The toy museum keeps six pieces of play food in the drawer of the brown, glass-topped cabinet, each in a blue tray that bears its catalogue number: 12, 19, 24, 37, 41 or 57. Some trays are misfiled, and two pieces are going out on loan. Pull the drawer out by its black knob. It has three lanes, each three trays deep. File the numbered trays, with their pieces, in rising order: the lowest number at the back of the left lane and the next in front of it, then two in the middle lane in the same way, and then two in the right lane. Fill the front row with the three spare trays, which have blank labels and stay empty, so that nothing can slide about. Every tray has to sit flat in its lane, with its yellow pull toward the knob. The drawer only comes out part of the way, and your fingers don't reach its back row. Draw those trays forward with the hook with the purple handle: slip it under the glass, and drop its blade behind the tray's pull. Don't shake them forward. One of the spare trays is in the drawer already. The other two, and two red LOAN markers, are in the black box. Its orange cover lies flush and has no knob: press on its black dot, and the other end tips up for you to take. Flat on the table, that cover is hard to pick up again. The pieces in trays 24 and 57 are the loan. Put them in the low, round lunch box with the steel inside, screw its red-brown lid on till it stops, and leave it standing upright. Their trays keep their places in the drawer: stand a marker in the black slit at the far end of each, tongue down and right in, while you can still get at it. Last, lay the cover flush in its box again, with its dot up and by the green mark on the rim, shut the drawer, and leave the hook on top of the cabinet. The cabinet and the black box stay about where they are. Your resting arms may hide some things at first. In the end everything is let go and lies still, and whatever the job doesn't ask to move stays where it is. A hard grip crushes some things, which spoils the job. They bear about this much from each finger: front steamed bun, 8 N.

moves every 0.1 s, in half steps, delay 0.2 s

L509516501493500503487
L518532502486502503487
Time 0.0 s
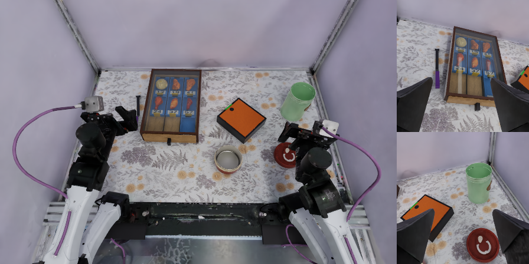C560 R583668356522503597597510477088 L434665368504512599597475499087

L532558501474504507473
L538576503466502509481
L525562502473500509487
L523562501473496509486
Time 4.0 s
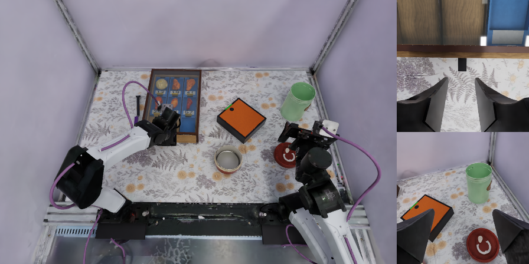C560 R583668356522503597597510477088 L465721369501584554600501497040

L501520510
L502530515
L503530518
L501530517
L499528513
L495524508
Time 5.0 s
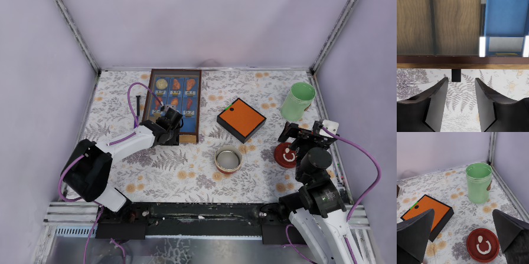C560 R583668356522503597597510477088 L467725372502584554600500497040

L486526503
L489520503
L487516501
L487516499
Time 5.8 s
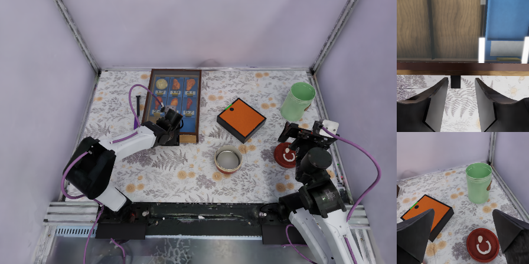C560 R583668356522503597597510477088 L467729372501584554600500497040

hold
hold
hold
hold
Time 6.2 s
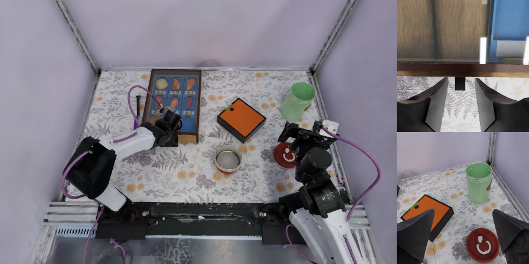C560 R583668356522503597597510477088 L466730373501584554600501497040

hold
L499500497499498502460
L499500497499498502460
L499500497499498502475
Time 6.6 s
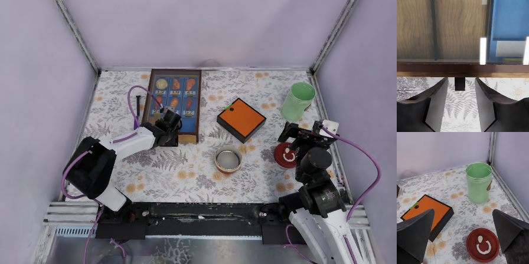C560 R583668356522503597597510477088 L466730373501584554600501497033

L501500498498498499487
L501500498498498499487
L501500498498498499487
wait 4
L501500484
L500500467
L499500442
L495500419
L495500402
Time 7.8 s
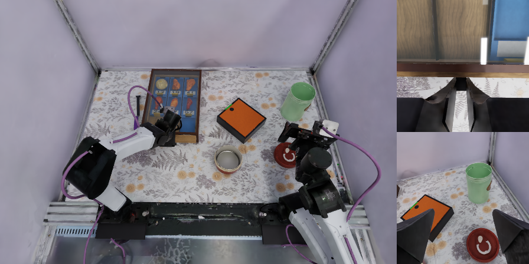C560 R583668356522503597597510477088 L466730372501584554600501497014

L495500400
L495500402
L495500402
L496500405
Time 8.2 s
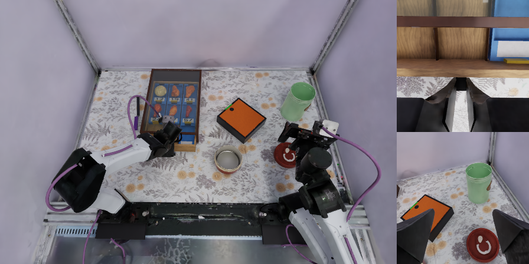C560 R583668356522503597597510477088 L465730360500584555600502497014

L497500415
L498500432
L497498444
L498498451
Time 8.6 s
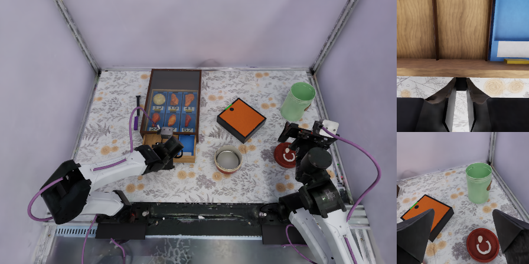C560 R583668356522503597597510477088 L465730348500584555600502497014

L497498456
L498498461
L500498467
L499498476
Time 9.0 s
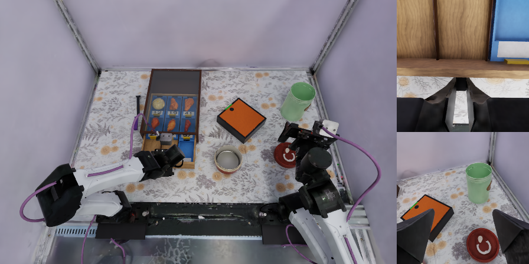C560 R583668356522503597597510477088 L464730341499584554600503498014

L499498476
L499498476
L499498471
L501498477
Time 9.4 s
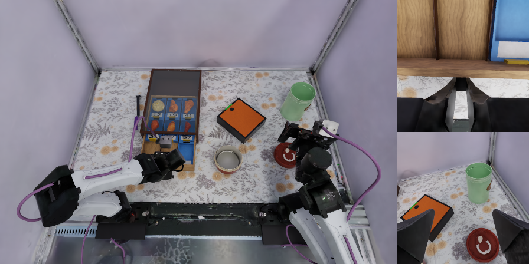C560 R583668356522503597597510477088 L464730339499584554600503498014

L499498483
L500498488
L501498491
L501498491
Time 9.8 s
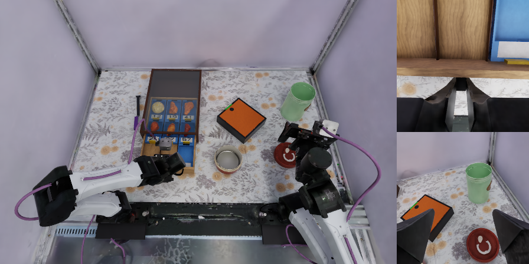C560 R583668356522503597597510477088 L464730337499584554600503498014

L501498491
L500498493
L500498493
L500498493
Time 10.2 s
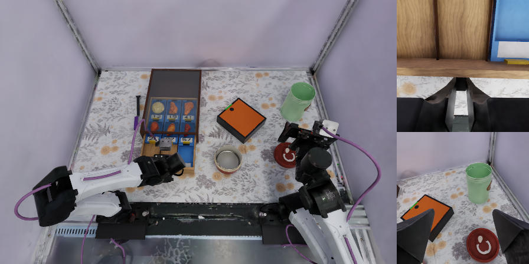C560 R583668356522503597597510477088 L464730336499584555600503498014

L500498493
L500498493
L500498493
L500498493
L500498493498500499523
L500498493498500499523
L500498493498502499520
hold
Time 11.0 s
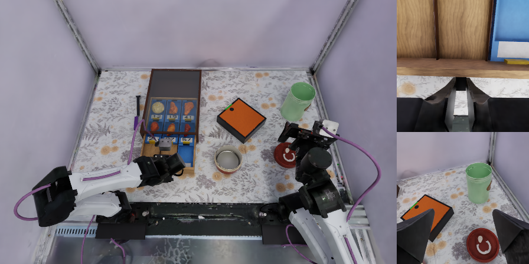C560 R583668356522503597597510477088 L464730336499584554600502498025

L495500504
L495502504
L495502504
L496484502
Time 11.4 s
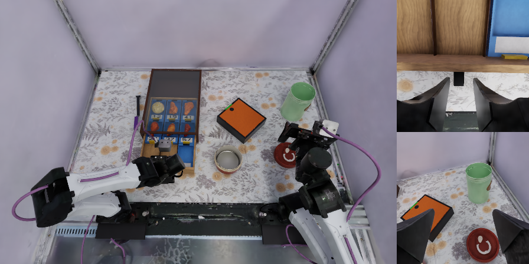C560 R583668356522503597597510477088 L465729335501584554600500498036

L496466500
L503434514
L517404530
L528422558506502499509
L524458574502502501509
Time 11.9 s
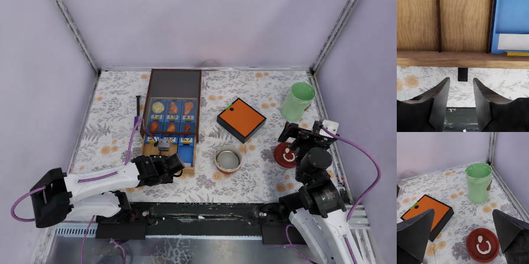C560 R583668356522503597597510477088 L464725335500585553600502498036

L520496584500502504506
L523504564
L536492575506508494500
L540486587509508489500
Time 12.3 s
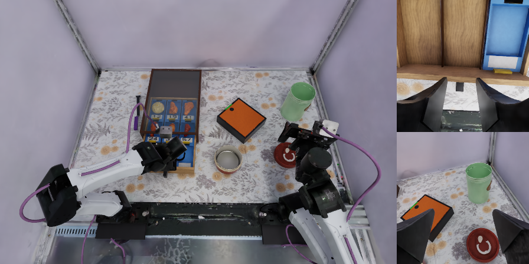C560 R583668356522503597597510477088 L465720344495585552600505501044

L539488607509506489500
L534488588509506489500
L531488581511508490500
L526486575512510489500
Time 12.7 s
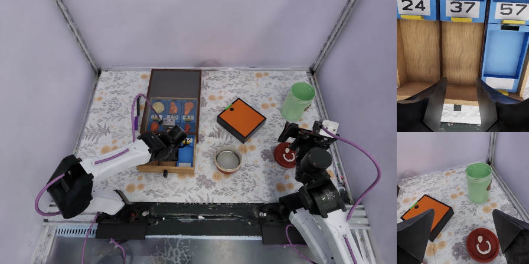C560 R583668356522503597597510477088 L466722354494586551600506501044

L524486579511506490500
L519488576511504490500
L524486567511506490500
L525484554511506490500
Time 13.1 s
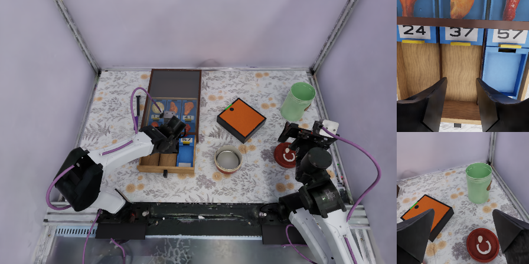C560 R583668356522503597597510477088 L466723362495586552600506500044

L518484547511506490500
L514484542511504490500
L509484541511504490500
L506488539510504492500
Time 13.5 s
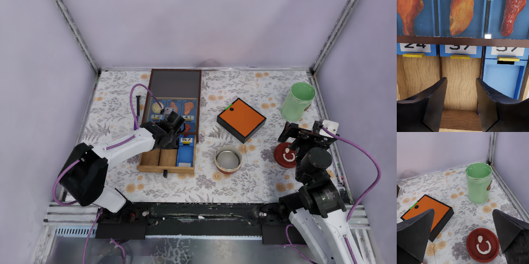C560 R583668356522503597597510477088 L466723367496585552600505499044

L505490536510504492500
L505492534509504494500
L508492529509502494500
L511494524508502495500
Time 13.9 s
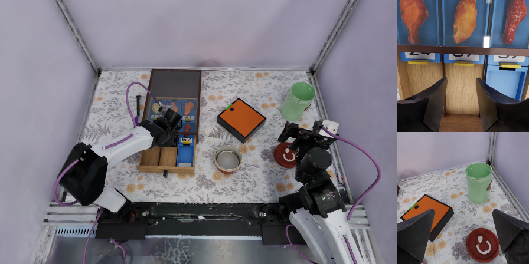C560 R583668356522503597597510477088 L465723369498584553600504498044

L513494520506502494500
L512494519506502494500
L512494519506502494500
L512494519506502494500
L510494518506502494500
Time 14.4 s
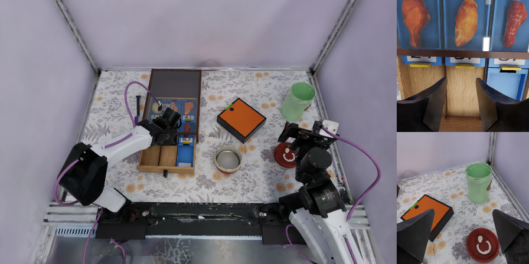C560 R583668356522503597597510477088 L464723370498584554600504498044

L509496513
L506496509
L504496505
hold
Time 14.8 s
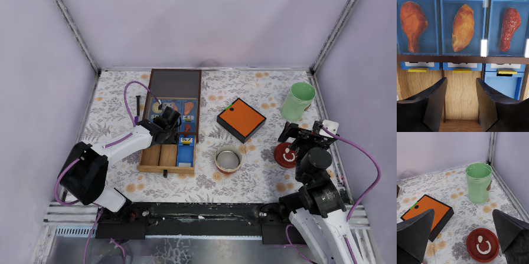C560 R583668356522503597597510477088 L466722372500583556600502497044

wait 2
L499510502
L498520503
L498522503
L496526500
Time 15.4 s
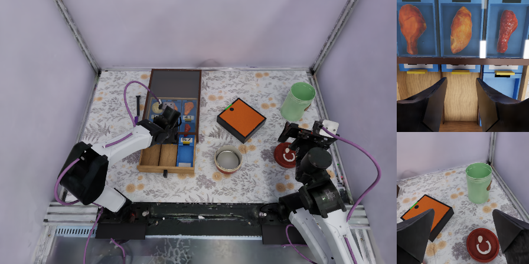C560 R583668356522503597597510477088 L466722373501582557600501497044

L494528494
L492532490
L492532490
L494532491
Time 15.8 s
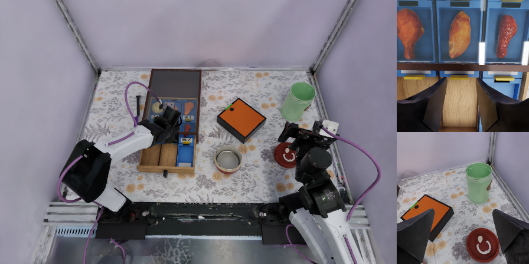C560 R583668356522503597597510477088 L467724374502582557600500497044

L494530491
L494526491
L492520490
L494514491
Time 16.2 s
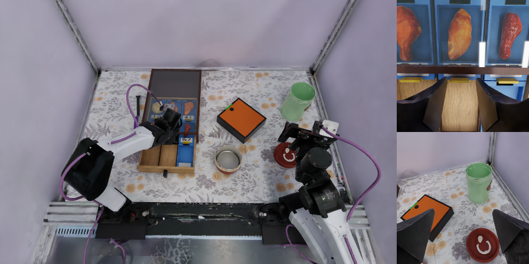C560 R583668356522503597597510477088 L466727374501582557600500497044

L492514490
L491514487
L491514487
L493512489
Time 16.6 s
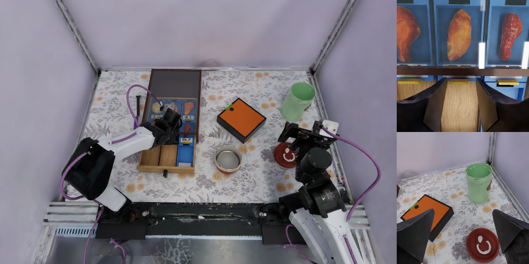C560 R583668356522503597597510477088 L467728375502582558600500497044

L496506495
L499502497
hold
hold
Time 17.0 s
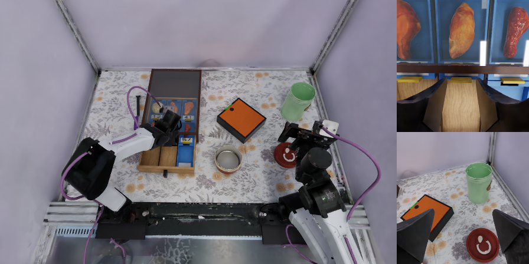C560 R583668356522503597597510477088 L466729373501583556600501497044

hold
L500500500500498500460
L500500500500498500460
L500500500500498500470
L500500500499498502472
L500500500500498500472
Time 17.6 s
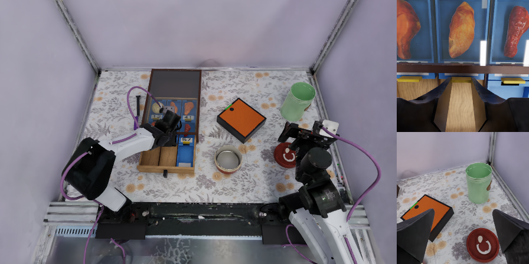C560 R583668356522503597597510477088 L466729373501583556600501497029

L500500500499500502472
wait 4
L498488499489500503490
L498474496477500502490
L498474466476500501490
L497478434479500499490
L496482405485500498490
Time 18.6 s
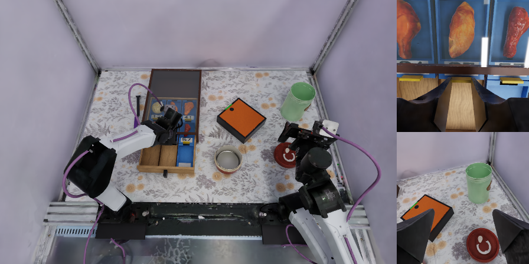C560 R583668356522503597597510477088 L466728374499585552600502497029

L493480387485500498490
L494474390478500498490
L492468400471498498490
L494462416461498499490
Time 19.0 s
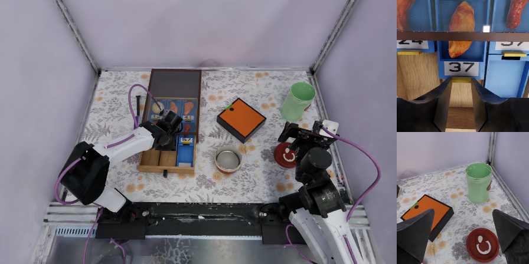C560 R583668356522503597597510477088 L465726362499589545600503497029

L498450425456498498490
L497430437471498498490
L497420444485498498490
L495418445508500498490
